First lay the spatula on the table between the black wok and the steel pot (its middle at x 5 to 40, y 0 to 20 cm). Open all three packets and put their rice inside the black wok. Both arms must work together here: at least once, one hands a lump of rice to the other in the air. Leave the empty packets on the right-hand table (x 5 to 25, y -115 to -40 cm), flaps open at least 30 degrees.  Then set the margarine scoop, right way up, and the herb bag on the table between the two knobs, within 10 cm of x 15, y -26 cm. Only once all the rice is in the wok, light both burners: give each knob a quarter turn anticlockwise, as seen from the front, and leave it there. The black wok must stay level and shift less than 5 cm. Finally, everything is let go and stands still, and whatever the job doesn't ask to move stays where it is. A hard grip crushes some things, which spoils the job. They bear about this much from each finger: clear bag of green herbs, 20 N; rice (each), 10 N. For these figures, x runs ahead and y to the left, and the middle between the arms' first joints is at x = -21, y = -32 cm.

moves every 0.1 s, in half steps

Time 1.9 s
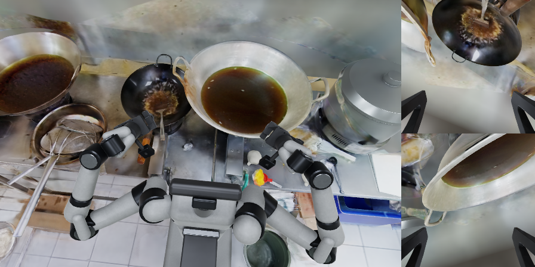C559 R571682360512562578415465540089e599709268 L445681374510562578412543478089e400711287

R495504527495490494500 L497508506502512498500
R488510554491480489500 L491512513506524495500
R483512568486474483500 L484516518505528491500
R479508569488472481500 L484518518505528491500
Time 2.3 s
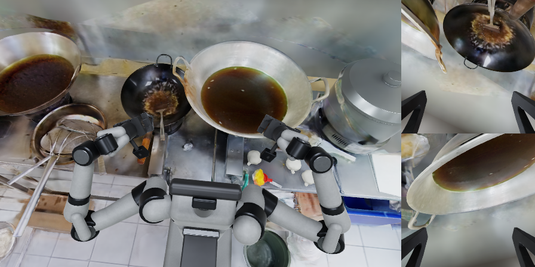C559 R570683371508566575408475531089e604702275 L445685376526560576411545495089e401713287

R485504552491480487500 L487512513503520494500e501516512
R483506550491480487500 L487510511506520495500e502516516
R485508562490476485500 L488506515510526495500
R485510552491480487500 L485506514507520493500
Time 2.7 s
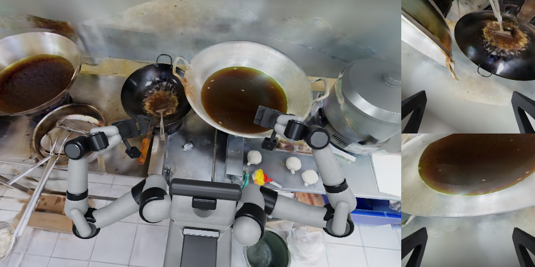C559 R567685382503570571403486519089e607690286 L443689378541557571413548511089e401716290

R483506550490480485500 L487506513505520493500
R485508562488476483500 L488510515507526493500
R487510552491482487500 L486508516506520495500
R483508550491480487500 L492506515506522497466
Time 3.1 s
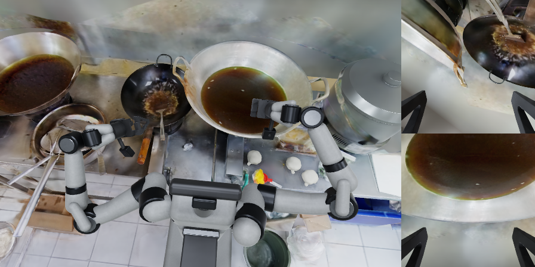C559 R565686393501574567400496505089e607679296 L441693380554554564418551527082e400717294

R485510562486476483500 L496512521506528497466
R487510552488482485500 L492512519504518498480
R490504517486486485500 L509512523499514506500
R504502500480490484500 L526532533489516513500
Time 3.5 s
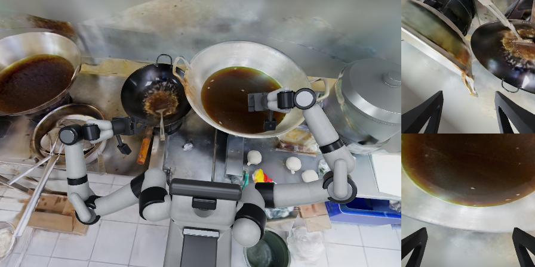C559 R564687400501580560400507494089e604669306 L442698384562556555422550538054e400717302

R504498500482494486500 L524534534488514515500
R502494486482496484500 L525526529492512515500e483458532
R511494471478498482500 L532536535488514519500e484450536
R511490473482500486500 L530538533488512517500
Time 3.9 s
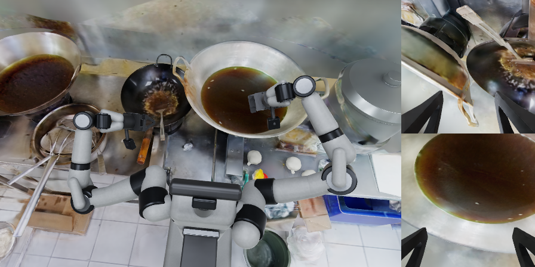C559 R566687397510587548402517490089e600660309 L448708390560568541421545541054e397710310

R509486473482498486500 L530528533490512517500
R513492468478498482500 L532530539490512519500
R511490473482500484500 L528528533490510519500
R509488469482500484500 L528522535492510517500e492414539
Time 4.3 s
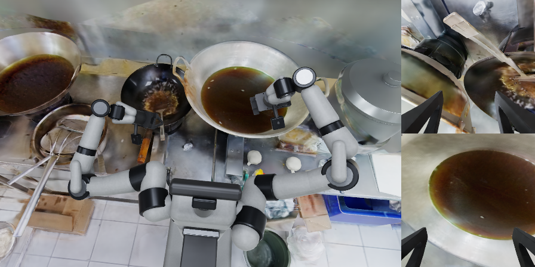C559 R569685391520591536404525487089e596650309 L455717396555578528420541544054e396700319

R512494462478500480500 L531530541490512519500e499390546
R513496468480500482500e461434490 L524526534492512519500
R516512464489504493500e491468471 L515496523496500517500
R528530457496510500500 L508482517498490516500e509424511
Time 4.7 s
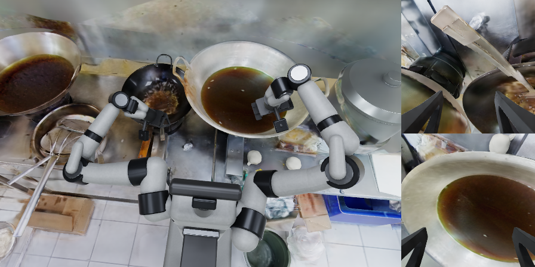C559 R572686383528593524406532486089e593641305 L461725399547587517418535545054e397685326

R535542454499514508500 L501488510496486519500
R523528471501510506500 L495490511499490510500
R517524474505510506500e524518461 L495482507501486508500
R526534465505514508500e531530450 L494488497497480510500
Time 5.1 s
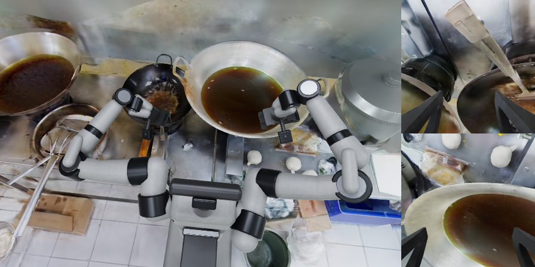C559 R579695376527594521404529495089e599646297 L461724398538591517412530537054e398676327

R526542459505514512500 L489488489496478515500
R508518479507506507500 L492486497499486510500
R506510479511506505500 L491490495497486510500
R515522470509510509500e462444432 L491494491495480513500
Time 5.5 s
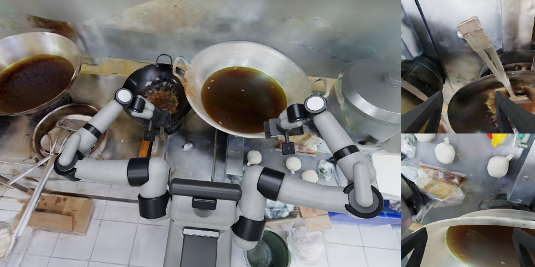C559 R584704369522596519402522503089e601648288 L461724396529594517406524526054e399670324

R532530460509514507500 L491490489493478513500
R522514476506510503500 L494486497499486508500
R521520474502510504500 L494490497499486510500
R523536467503514508500 L491494491495480513500
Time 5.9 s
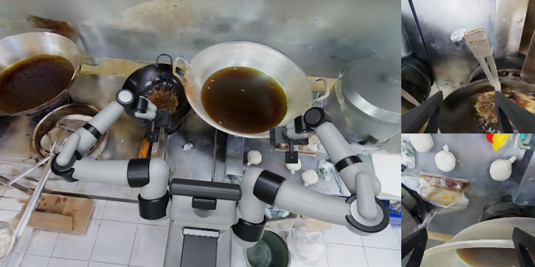C559 R589709363520596521402518512089e595641278 L460723393520597516403518514054e399666323

R535550452501518508500 L494490485493478513500
R519526474502510504500 L491490495497486510500
R521524474504510504500 L493492493497486508500
R523538467505512508500e487502469 L493494489493480511500
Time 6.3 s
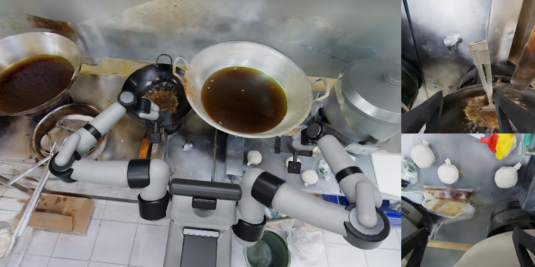C559 R594717356518596520403514520089e591638272 L460722390512598513401512503054e400663321

R533550452501516510500e486504467 L494492485493480513500
R520522480505510506500 L493492495497486510500
R524524479505510506500 L493494495497488508500
R527536469503514508500 L493494493497484508500
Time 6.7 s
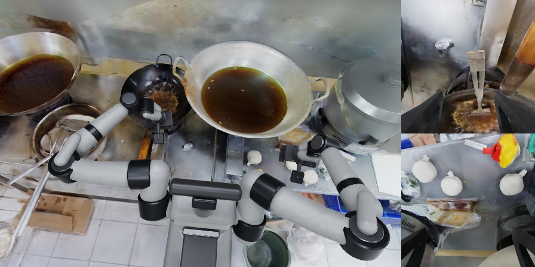C559 R599724350514597521404508528089e588639267 L459721388504599510400505493054e400662320

R532544458501516508500 L497494490497486508500
R523532471503512506500 L495494492497488508500
R519528474501510506500e499510488 L494496499498492504500
R514524478501508506500e503512490 L496496502
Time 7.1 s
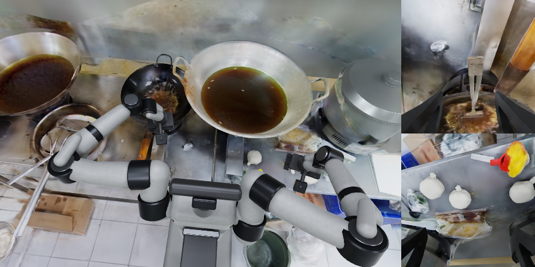C559 R604731343512597520407504536089e587639265 L459721386500600508401501487054e400661320

R511518489502504504500 L496496502
R506512495502502504500 L494498503
R505514491 L494498503
R505514491500504502500 L496498502e508486495
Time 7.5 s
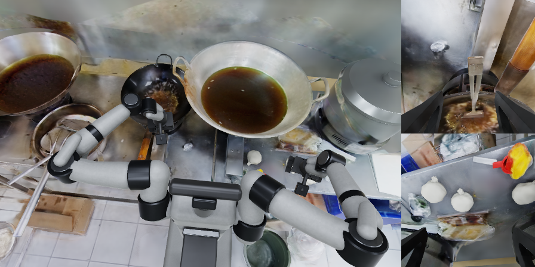C559 R606733341511597521408502538089e587640264 L459721386500600507401500487054e400661320

R505514491500506502500 L496498502e508486495
R507512489 L499490512
R507514487500504504500 L502496504
R505512491e503510492 L502508496
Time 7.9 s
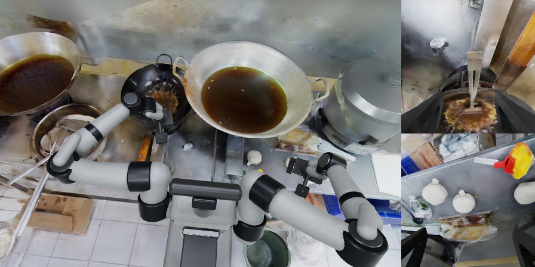C559 R607735340510597521409501541089e587640263 L459719387499600508401500486054e401659319

R501508494e503510494 L500508496
hold
hold
hold
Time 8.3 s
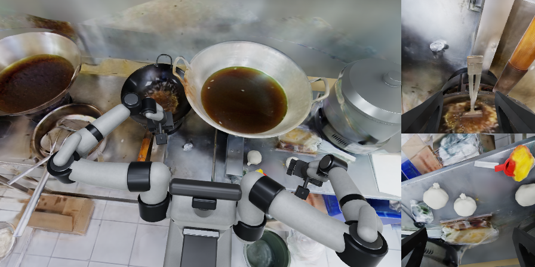C559 R607736339509597521409500542089e587641263 L459720386499600508401500486054e401659319

hold
hold
hold
L494526499500498500500
L490550499500496500500
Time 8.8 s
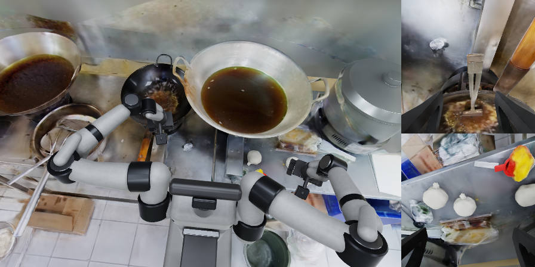C559 R607736339509597521409500541089e587641263 L459721387500600509401501487054e401660319

L487562493
L493560493496496500500
L496552496
L500548498
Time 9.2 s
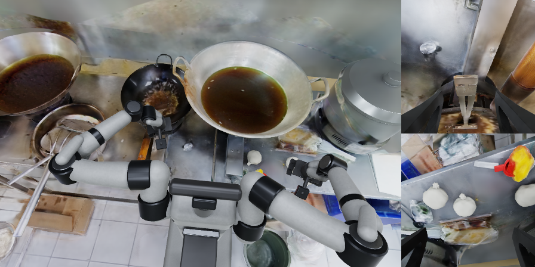C559 R607736339509597521409500541089e587641263 L456733388498600508401500483054e400663320

L504530498498502500460
L506514495498502498460
L502504496500500498461
L500502496500500500481
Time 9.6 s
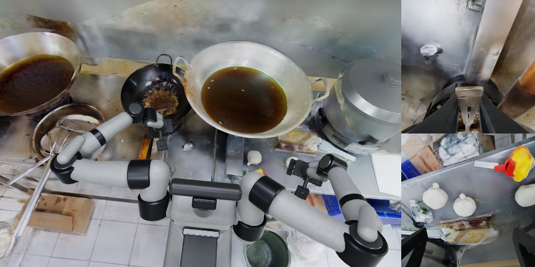C559 R607736339509597521409500541089e587641263 L457735388499600508401501484019e400664321

L500502496500500500482
L500502496498500500482
L498482500506500501490
L496460502512500503490
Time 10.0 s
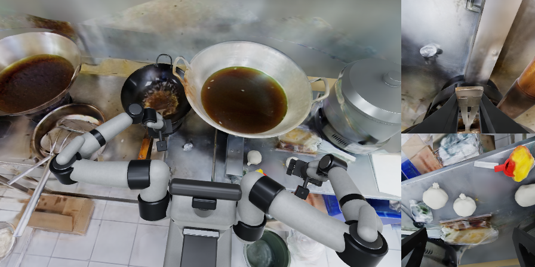C559 R607736339509597521409500541089e587641263 L457735386499600509401500484019e400663320

L487436513521500504490
L477420531527498505490
L473424533527498505490
L479436526523500504490
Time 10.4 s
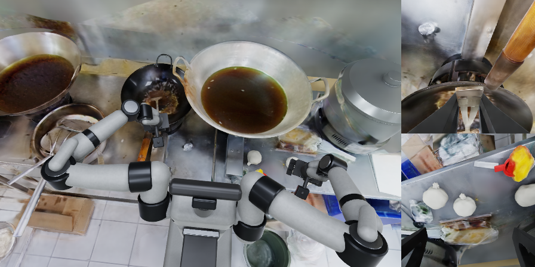C559 R607736339509597521409500541089e587641263 L453722391497597523401501483019e401656314

L490462515512500503490
L495480509506500501490
L500492504
L500492504
L500492504
L500492504
L500492504
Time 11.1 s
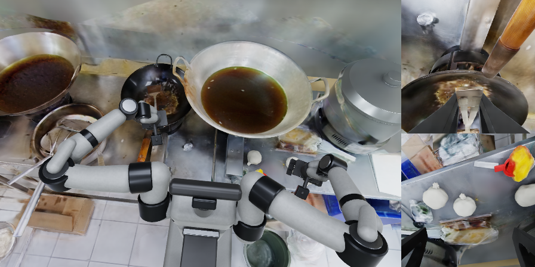C559 R607736339509597521409500541089e587641263 L452719392496596527401501483019e401654312

L500494502
hold
hold
hold
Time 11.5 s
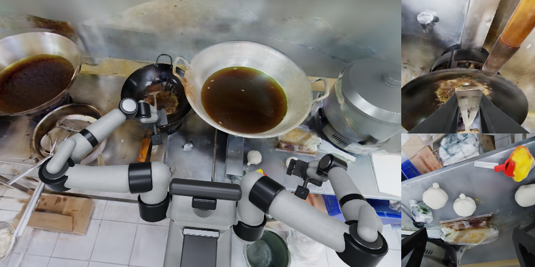C559 R607736339509597521409500541089e587641263 L452719392496596528401501483019e401653311

R485518512500504504460 L471494491502494498490
R469536526501508506460 L444490480504490496490
R465534528501506508460 L442492480502490500490
R460540522497506510480 L443496476500490500490
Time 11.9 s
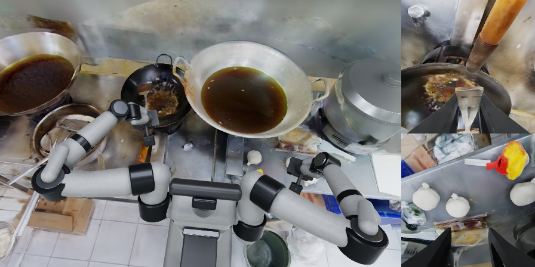C559 R603740344508597521410498543036e590643267 L444716390497595530403504478019e403648302

R463544528499510510495 L443496474502490496490
R455550535499510512500 L425492472504486498490
R472534517499508508500 L452492483502490500490
R472534517499508508500 L452496483502492500490
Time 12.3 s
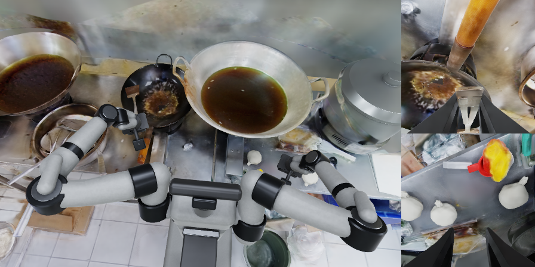C559 R596747350504598521412493546033e594646272 L434715386497595531404506472019e405643294

R471540525499512508500 L442500480502492498490
R455550533497510512500 L419500475504486500490
R472534517499506508500 L446498486502490500490
R476532519499508508500 L454504487502494500490
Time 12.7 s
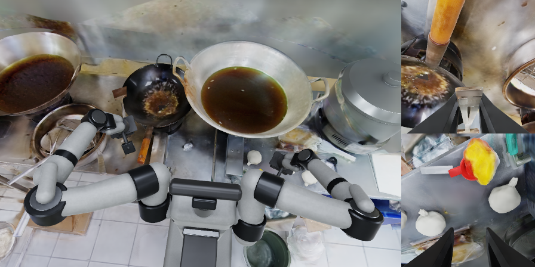C559 R590753355500598521414489550033e598651278 L423715382496594533406508466019e408640288

R471540527499512510500 L444510486504494500490
R457552535499512512500 L421512480504490502490
R474534519499506508500 L448506487502492502490
R476534517499508506500 L459520492504498504490
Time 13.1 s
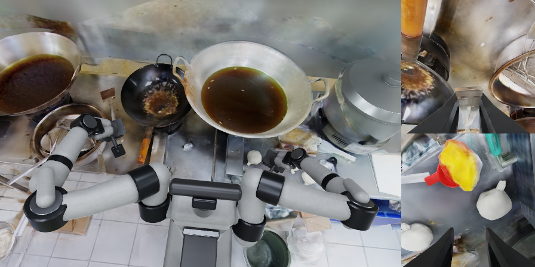C559 R583761361495598522418484555033e602658286 L411716380494593537407508464019e410639284

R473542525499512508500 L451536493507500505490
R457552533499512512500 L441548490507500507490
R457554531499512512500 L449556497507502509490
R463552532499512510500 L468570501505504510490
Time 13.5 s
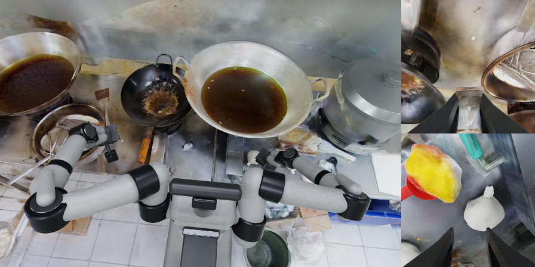C559 R576770367491597522423479561033e604666293 L402725380489590543406505466019e410640285

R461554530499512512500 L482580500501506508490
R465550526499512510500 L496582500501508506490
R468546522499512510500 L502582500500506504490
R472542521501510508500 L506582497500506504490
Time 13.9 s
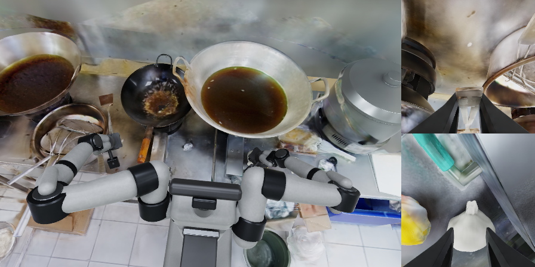C559 R569779373486596523429474565033e606674299 L400740381487588545404501471019e407643290

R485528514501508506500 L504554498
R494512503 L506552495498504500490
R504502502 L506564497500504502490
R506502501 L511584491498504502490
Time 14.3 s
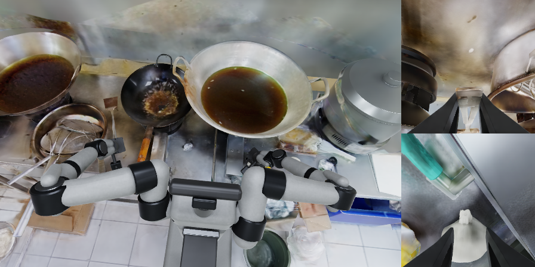C559 R567781374485596523430473566033e606677301 L402750381487587547403499474019e405647295

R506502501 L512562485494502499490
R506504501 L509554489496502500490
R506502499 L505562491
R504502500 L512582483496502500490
